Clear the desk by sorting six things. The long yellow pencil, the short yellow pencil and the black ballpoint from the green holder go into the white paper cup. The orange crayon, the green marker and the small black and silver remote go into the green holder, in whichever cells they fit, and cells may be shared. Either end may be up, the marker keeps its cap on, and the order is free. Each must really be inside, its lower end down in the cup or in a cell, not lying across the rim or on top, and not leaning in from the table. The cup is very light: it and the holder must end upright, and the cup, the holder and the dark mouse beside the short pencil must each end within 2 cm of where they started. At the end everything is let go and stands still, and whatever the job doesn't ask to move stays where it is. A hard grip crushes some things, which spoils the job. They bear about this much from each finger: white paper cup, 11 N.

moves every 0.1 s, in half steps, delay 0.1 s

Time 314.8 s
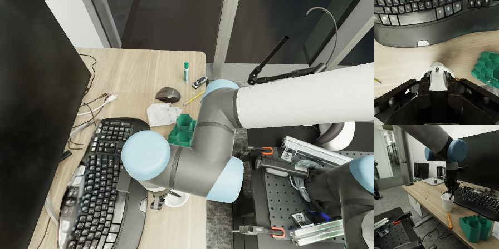C562 R485650278501600500516500599026

hold
hold
R510484502
R518470505
R554462522504490507500
R583468537506480516500
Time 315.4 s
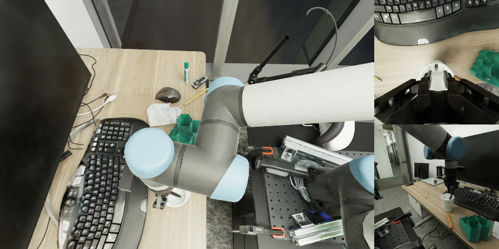C562 R487647278501600500515500599026

R594488550509454537506
R581504554509434550506
R566520554506418561506
R557526554502416560500
R551538556492414555500
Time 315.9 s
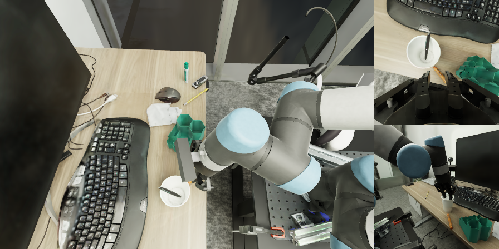C562 R505647289468595498473493596032

R544542554488420545500
R529530539489444530500
R526544541494448521500
R528564547501446513500
R524574546501454510500
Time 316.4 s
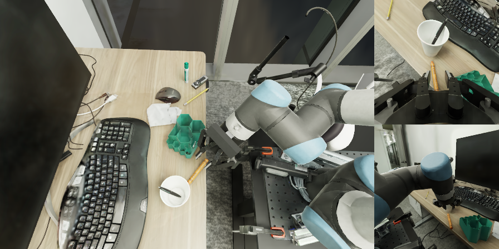C562 R513656300452582470431485571032

R511558528501476504500
R499530508
R501512504
R498500501
hold
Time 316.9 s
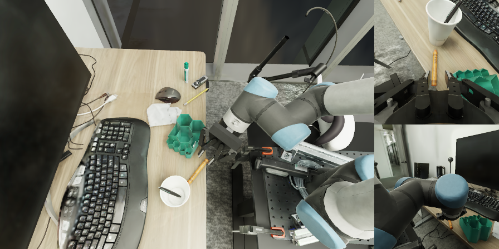C562 R516666304455581463421483559032

hold
hold
hold
R500514497501504502500
R502530493501508502500
R499552490500508500500
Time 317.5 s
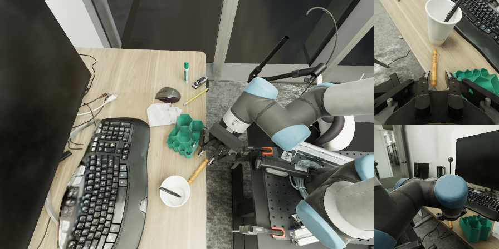C562 R516667304454581464422482560032

R496560490499506498500
R495550491
R499532493
R499514496500500500468
R502506496500500500468
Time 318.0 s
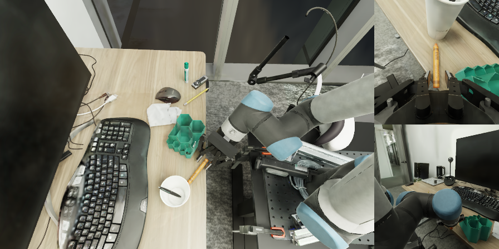C562 R515676303453581465424482563032

R502502496500500500468
R502502496497500500483
R502502496497500500487
R503502497499500498487
R503502497500500500487
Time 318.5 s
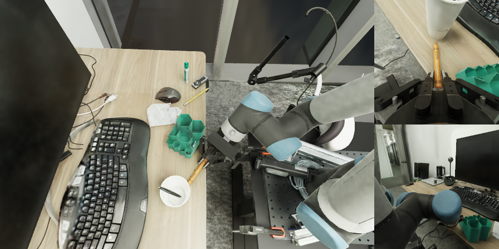C562 R515677303452581465424483563014

hold
hold
hold
hold
R507484502
R512466508
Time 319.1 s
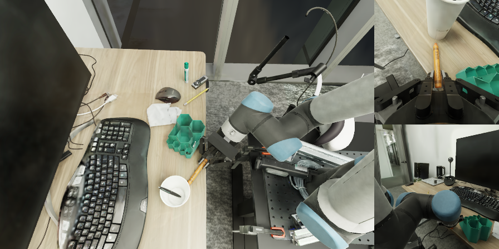C562 R515676303452581465424482563014

R525428523512510487490
R536406538524518476490
R538396549543532455490
R533404550551538443490
R525408550554544429490
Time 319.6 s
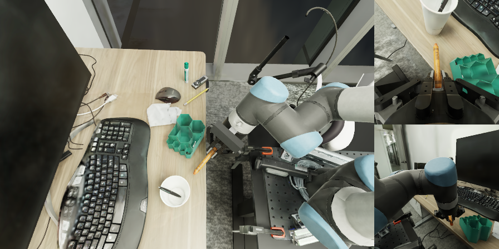C562 R522660309466593485430486570014

R522410550550546427490
R513414552544548422490
R508416552537550420490
R492418555528550420490
R481422557524550421490
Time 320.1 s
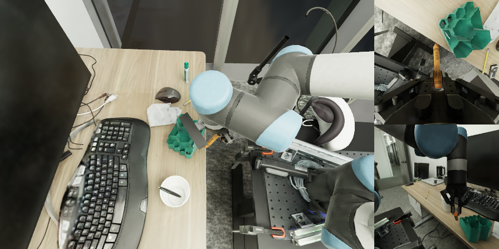C562 R526641321528594520453495588013

R452440561516544433490
R432458559511536445490
R432490544506520471490
R447510528504508486490
R474516510
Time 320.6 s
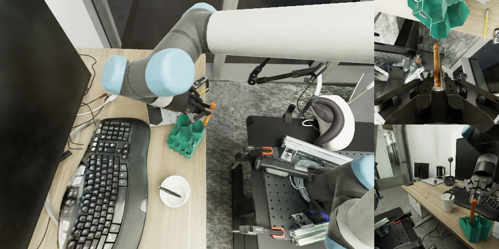C562 R516631332570570515479500598013

R487506506
hold
hold
R494518500
R493536498
R489564496
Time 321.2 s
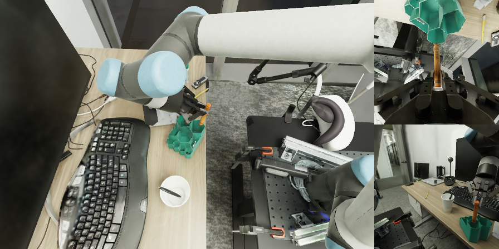C562 R513634333571569515479500598013

R489578496
R486586496
R488584495
R490564495
R496548495
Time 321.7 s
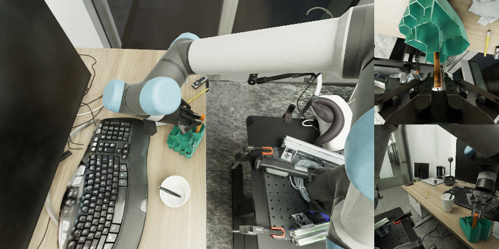C562 R510651333570569516478500598013

R497522497500502500517
R500512497500502500517
R500504497500500500517
R500504497500500500509
hold
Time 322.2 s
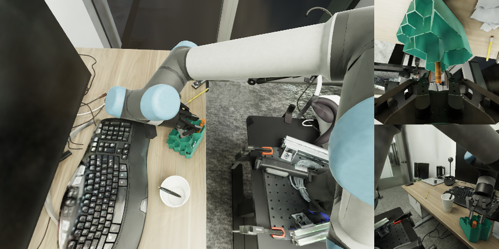C562 R510655333570569516479500598030

hold
hold
hold
R492486509
R485470516
R478458559498504507520
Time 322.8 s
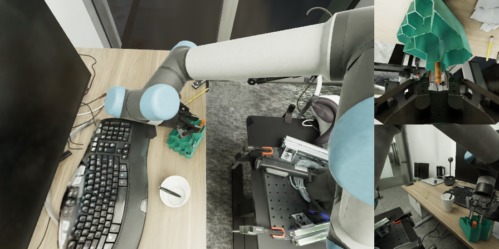C562 R509654333571569515479500598030

R477456595496508511520
R479462628495524534520
R480470632495538549508
R484478636498548568500
R485480638501550571500
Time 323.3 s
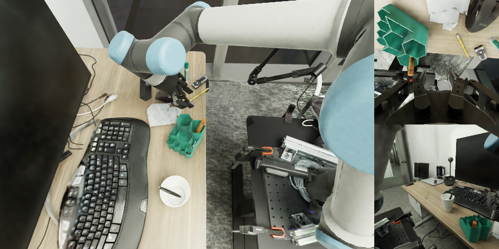C562 R504646356555584503496500600050

R486482642508550573500
R486484645512552572500
R489490642513540555500
R493494638512526538500
R494504603506510516500
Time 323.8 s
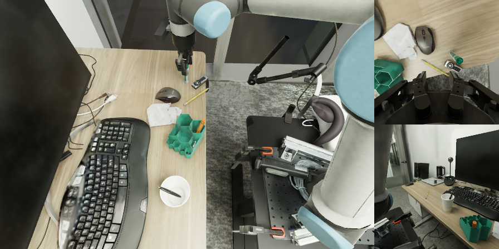C562 R501644388506600498532500595050

R496512572504504507500
R498510531
R500504516
hold
hold
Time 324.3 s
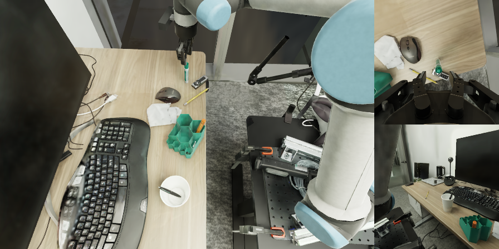C562 R500645399500600500535500594050

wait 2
R501520502
R501540504
R503570503
R501582502
R503570497
R502546496
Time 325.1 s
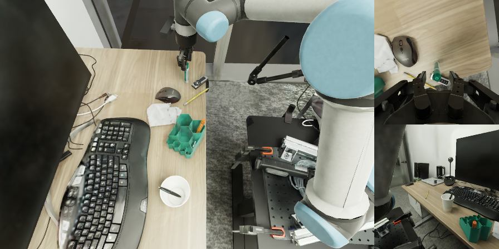C562 R500656401500600500535500594050

R502520496499500498460
R502510496499500498460
R502504496499500498460
R502502496500500500465
R502502496500500500481
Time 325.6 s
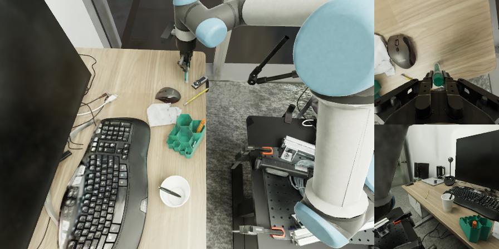C562 R500660401500600500535500594018

R502504496500500500482
R500502497499500498482
R500502497499500498482
hold
hold
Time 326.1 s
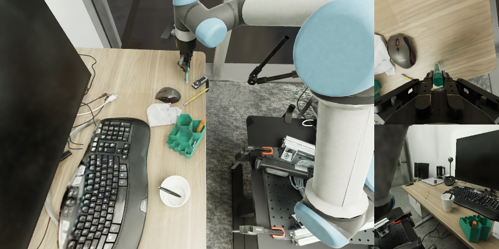C562 R500660400500600500535500594017

hold
R501486492
R500470484
R497442454500510500490
R496426429499518498490
R496416398497540497490
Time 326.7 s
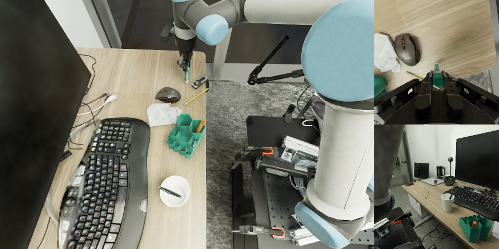C562 R500654395501600499538500593017

R495418388498554494490
R494426375499570496490
R493432373499572496490
R493442368499570498490
R494448365499566498490
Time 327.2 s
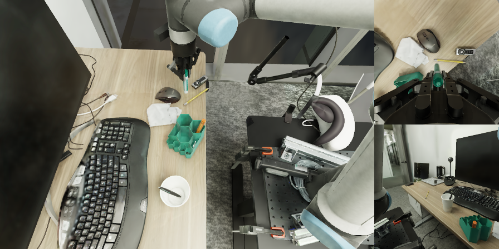C562 R499638369504600496575500566017

R496466368500548500490
R496478374500532500490
R498498409500512503490
R498510440
R499510477
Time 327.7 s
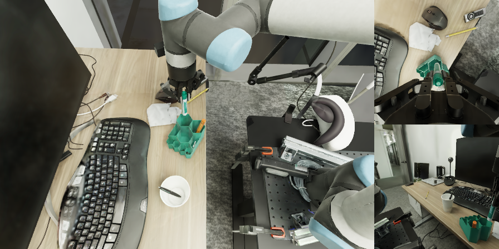C562 R498634343503600495591500541017

R496502490
R497494500
R497494500
R498494501
R498494501
R498496501
hold
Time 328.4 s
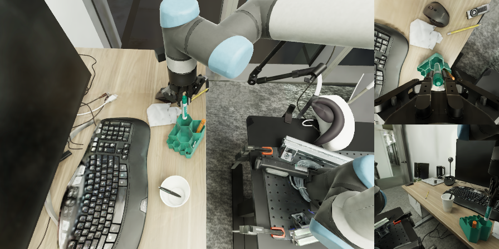C562 R498635341502600495591500542017

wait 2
R499516498
R499534498
R500562497
R502578496
R505588493
R505586493
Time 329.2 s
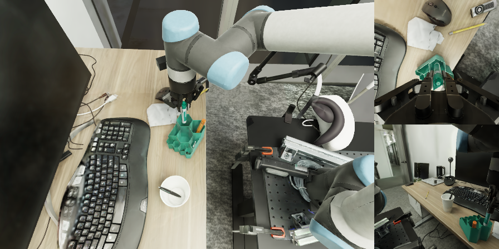C562 R498645341501600495591501542017

R505568493
R503550495
R503526495499500498517
R502516496499500498517
R502508496499500498517
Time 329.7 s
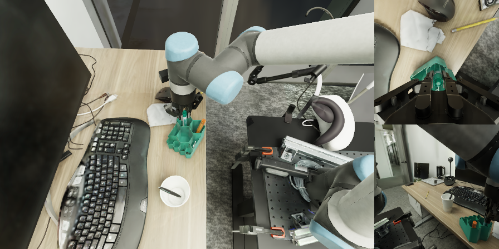C562 R498656340501600495591501542020

R502506496499500498510
R503506497
R503506497
R502504499
hold
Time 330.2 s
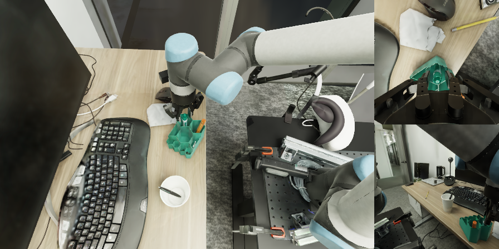C562 R498656340502600495591500542034

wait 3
R500482500
R500464503
R491434521503502500500
R486418539504506502500
R479434574515526505510
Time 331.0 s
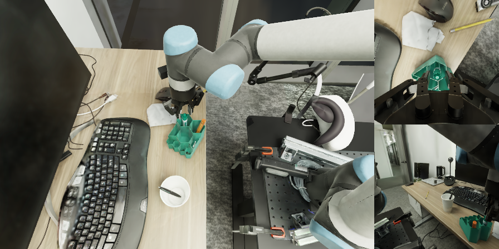C562 R498650341502600495591500541034

R481462596524542509510
R489502616539568508510
R498520619548580506500
R513540616554592498500
R521546609553592494500
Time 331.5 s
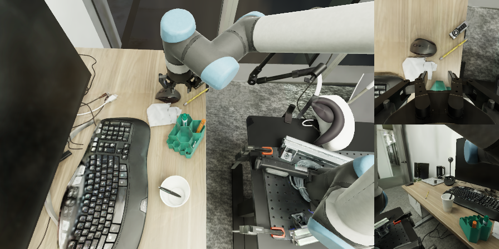C562 R495646363501598520600499498044

R534554603551592485500
R540554601551590479500
R549558595540576476500
R555560590531564478500
R547554566515536487500
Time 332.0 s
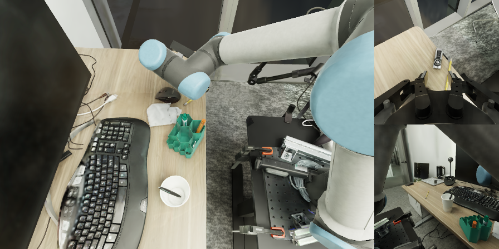C562 R504659386537583542576499435044

R532544543508518493500
R514522519
R506508510
R501498504
hold
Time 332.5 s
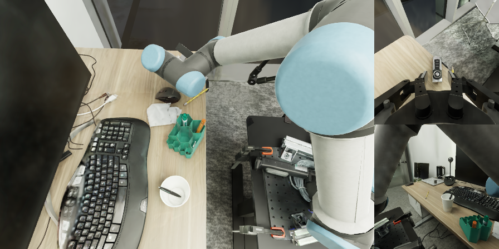C562 R510666393545579541568499427044

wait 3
R503516503
R504532505
R508552506
R510562505
R508550503
R507534502
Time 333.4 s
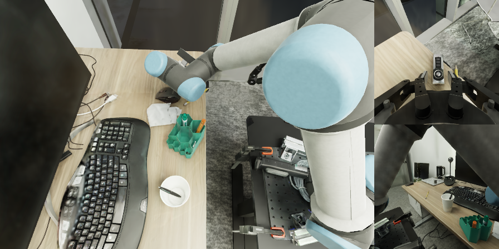C562 R511675394545579542568500427044

R504514499500498500460
R504508499500498500460
R503504497500498500460
R502502499500500500471
R502502496500500500473
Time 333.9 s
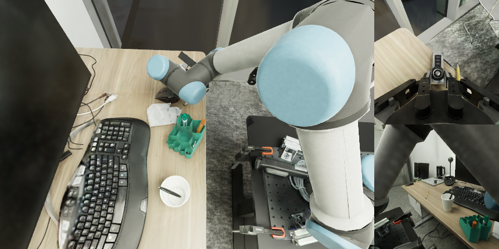C562 R511678395545579542569500427027

R502502496499500498473
R502502496499500498473
hold
hold
hold
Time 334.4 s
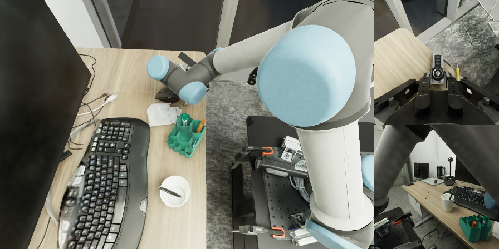C562 R511678395545579542568500427027

R499484496
R499468493
R493430477497506505490
R488404462492512509490
R484386445486538523490
R483388438481558530490
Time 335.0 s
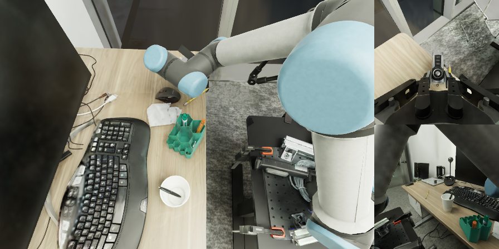C562 R511666389545582536564499423027

R482400436481578543490
R481412442483582544490
R484426448491586548490
R482432452495588546490
R484438451504588547490
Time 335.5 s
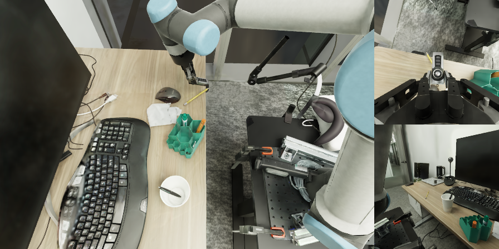C562 R507647375527596502510499400027

R484440451510588547490
R485444447517588544490
R485446447521588543490
R487450445526588539490
R485452444530588537490
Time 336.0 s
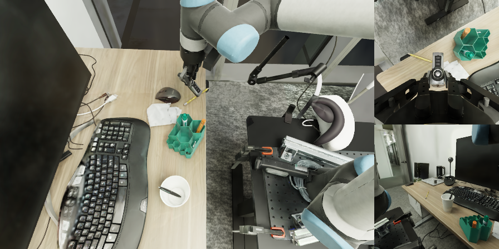C562 R503635363493600506443501418027

R486456441535588531490
R487460440539586527490
R489466438543586519490
R489472435544586514490
R491480431545586506490
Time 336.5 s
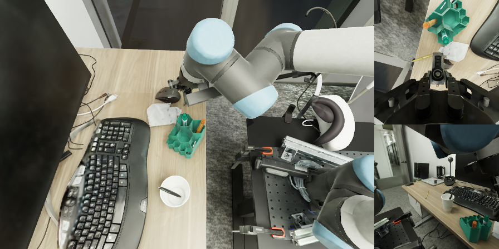C562 R501627349489590542404501473027

R491488426545584503490
R488506420544582496490
R488522413542578493490
R488554423532564491490
R490572434525550492490
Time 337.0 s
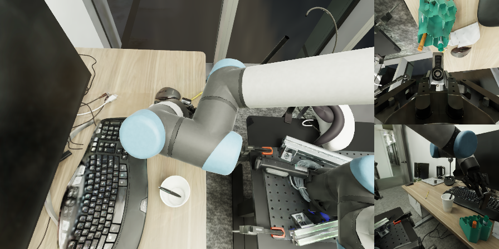C562 R499629331527571566407501536027

R491572463513528497490
R493554482507514499490
R496526498
R497510500
hold
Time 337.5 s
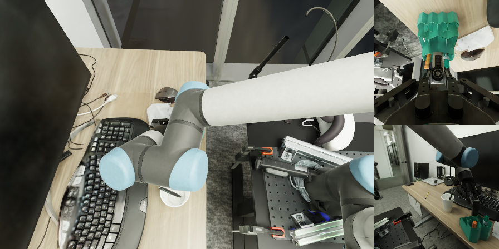C562 R498642325541564565415500553027

hold
R497514500
R497528500
R499554498
R500568497
R500576497
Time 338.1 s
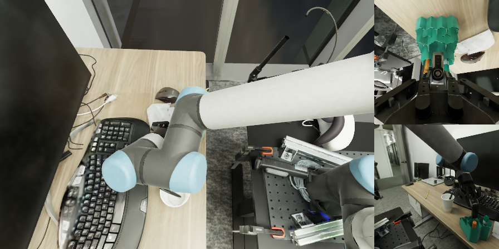C562 R498648324540564565415500553027

R500572497
R500556497
R502542499
R502520499500500500515
R502510499499500498515
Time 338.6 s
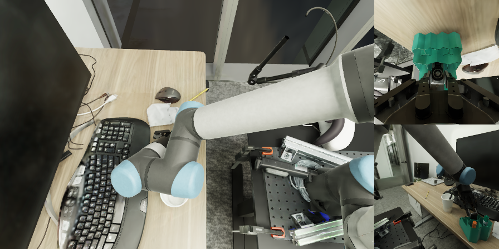C562 R497660324540564565415500553027

R502502499499500498515
R500502500500500500511
hold
hold
hold
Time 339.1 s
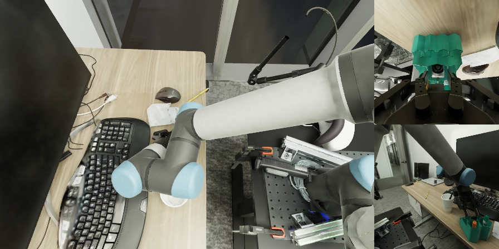C562 R497661324540564565415500553042

hold
hold
R503484503
R501466504
R508432527496490501500
R512412550493482504500
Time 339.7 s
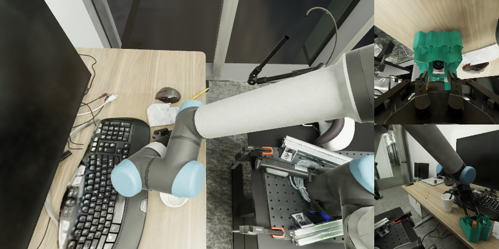C562 R498658325540564565415500552042

R515416566482456507500
R510450547485460508500
R508462546480442507500
R504474531487464506500
R507472542477440504500
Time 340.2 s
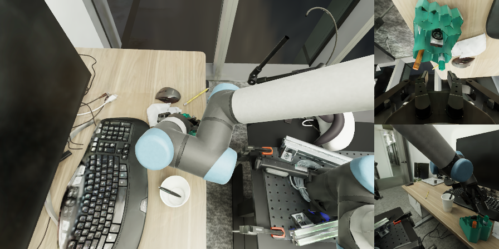C562 R500645335517573566403501524042

R503478543471428504500
R508480554462402499500
R505484554464402495500
R506494553464402486500
R508498554466402482500
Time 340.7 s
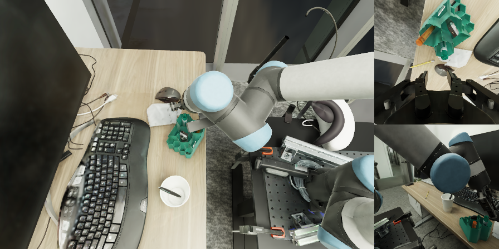C562 R501642346483588544408501461042

R509508553471402475500
R508512552475402474500
R507518550481402469500
R505522551484402466500
R505528549491402463500
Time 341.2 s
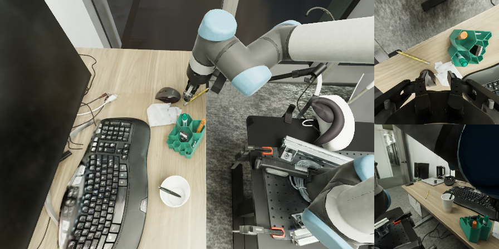C562 R504645357483598507462500408042

R505532549496400461500
R505540549504400459500
R503546553508400461500
R503562553514412467500
R502574554513422473500
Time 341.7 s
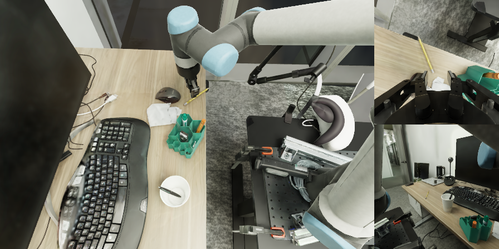C562 R505655368512599505538500408042

R500568540511452485500
R498556525506474492500
R499528508
R500512506
hold
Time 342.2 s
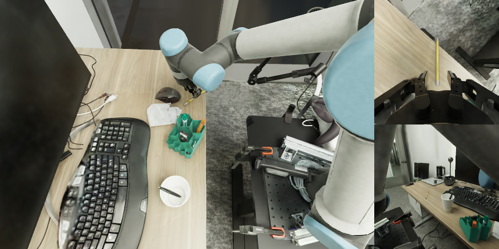C562 R505667374519597515563500423042

hold
R500516500
R500534500
R501556502
R503562503
R503550503
